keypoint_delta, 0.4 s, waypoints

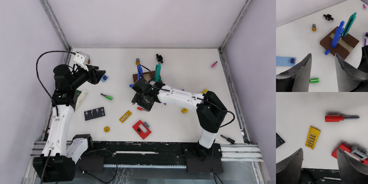R -1 887 416, -20 92 35, 87 33 -37, 58. L -189 663 500, 60 13 79, 80 -11 -59, 38. Camera 990, -1 87 49, 100 1 0

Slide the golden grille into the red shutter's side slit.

R456496506541538461535502416 L498508504489502510493501501
